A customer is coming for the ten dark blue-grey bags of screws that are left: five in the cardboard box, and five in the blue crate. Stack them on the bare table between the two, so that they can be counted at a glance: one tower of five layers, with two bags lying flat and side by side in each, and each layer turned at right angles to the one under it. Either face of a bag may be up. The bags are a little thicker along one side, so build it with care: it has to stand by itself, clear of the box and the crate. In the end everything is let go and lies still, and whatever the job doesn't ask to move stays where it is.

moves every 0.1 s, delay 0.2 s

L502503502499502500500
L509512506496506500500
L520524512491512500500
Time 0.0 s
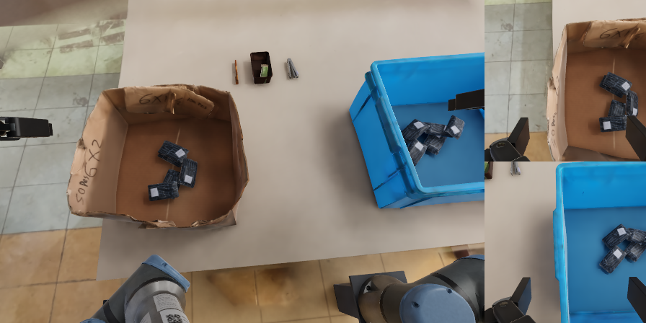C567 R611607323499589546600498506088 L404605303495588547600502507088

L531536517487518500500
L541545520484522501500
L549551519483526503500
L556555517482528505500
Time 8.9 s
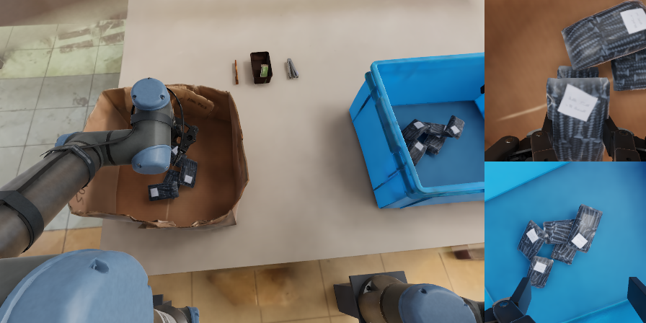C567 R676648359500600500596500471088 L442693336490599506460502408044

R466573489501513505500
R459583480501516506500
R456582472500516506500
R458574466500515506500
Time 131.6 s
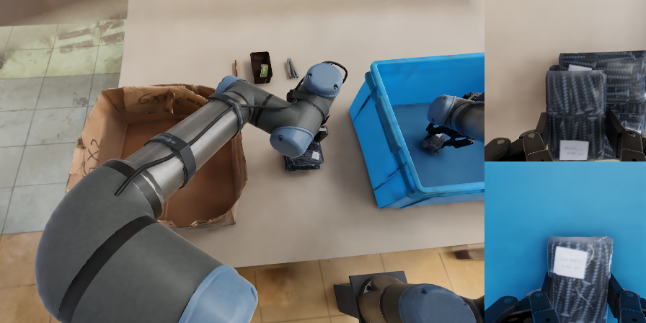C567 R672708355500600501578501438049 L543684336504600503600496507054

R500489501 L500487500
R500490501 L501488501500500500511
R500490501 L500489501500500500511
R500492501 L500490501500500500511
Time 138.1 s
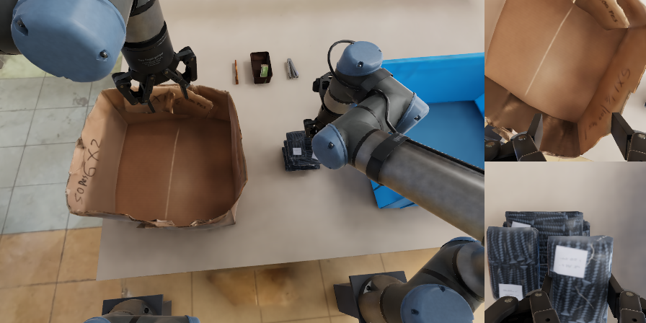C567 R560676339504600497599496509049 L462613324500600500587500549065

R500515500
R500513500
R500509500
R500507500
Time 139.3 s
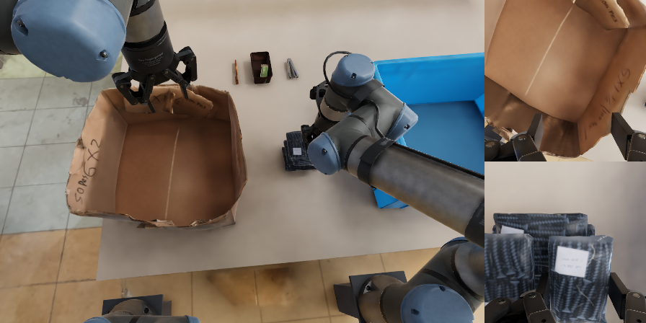C567 R560684338504600496599497510057 L462613324500600500587500549065

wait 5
R500494500
R500488500
R500482500
R499481500
R499487500
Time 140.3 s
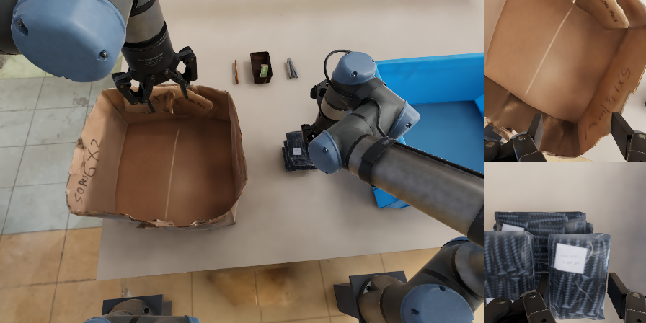C567 R560682338504600496599496510057 L462613324500600500587500549065

R499489501500500500509
R499490501500500500509
R499491501500500500508
R500495500
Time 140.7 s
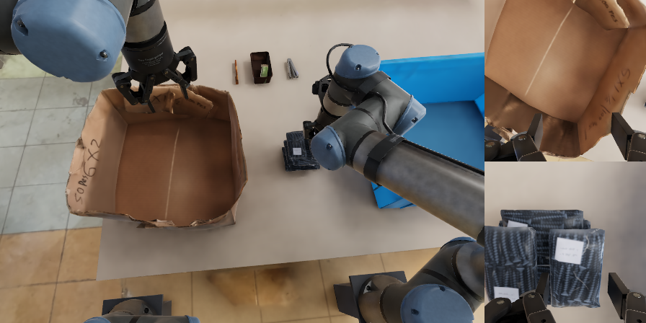C567 R560678338504600496599496510061 L462613324500600500587500549065

R500498500
R500498500
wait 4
R502488503
R509461507501500502500
R520428509503500503500
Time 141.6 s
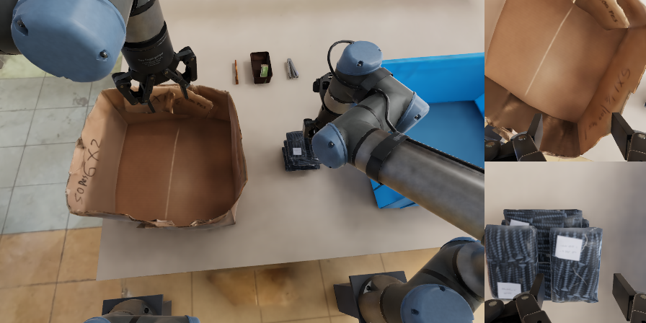C567 R560676338504600496599496510065 L462613324500600500587500549065

R529407505504500503500
R532409499503500502500
R525434496
R513469497
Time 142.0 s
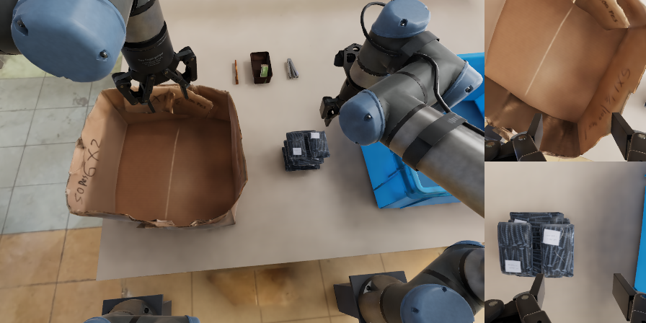C567 R568650340501600499600499509065 L462613324500600500587500549065

R503493499
hold
hold
hold
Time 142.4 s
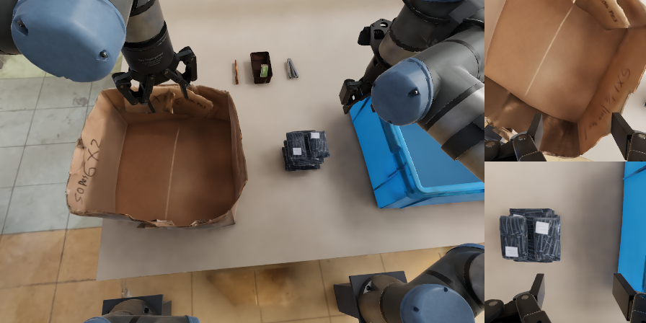C567 R573638340501600499600500509065 L462613324500600500587500549065

hold
hold
hold
hold
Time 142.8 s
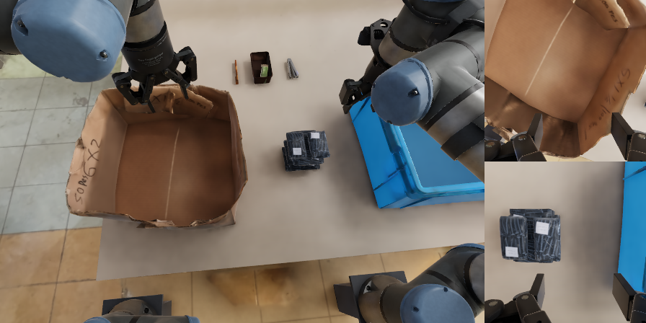C567 R572638340501600499600500509065 L462613324500600500587500549065

hold
hold
hold
hold
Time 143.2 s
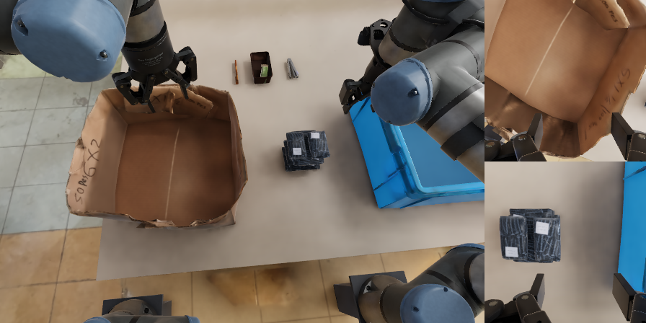C567 R572638340501600499600500509065 L462613324500600500587500549065

hold
hold
hold
hold
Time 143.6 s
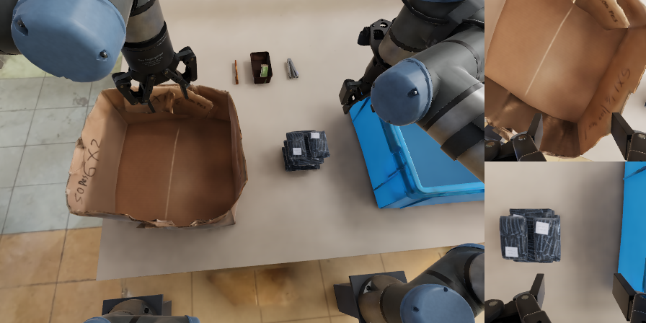C567 R572638340501600499600500509065 L462613324500600500587500549065

done
